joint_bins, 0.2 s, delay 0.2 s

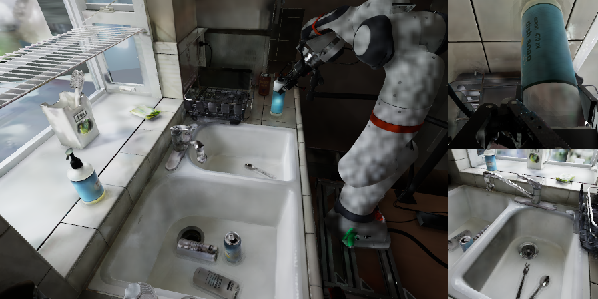R joints -50 3 -22 -118 48 118 -101, 317 -505 148, 62 10 -78, -8 99 6, 60. Camera 308 615 666, 19 -74 -64, -97 -25 0

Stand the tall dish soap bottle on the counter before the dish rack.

128 129 128 130 126 126 129 58
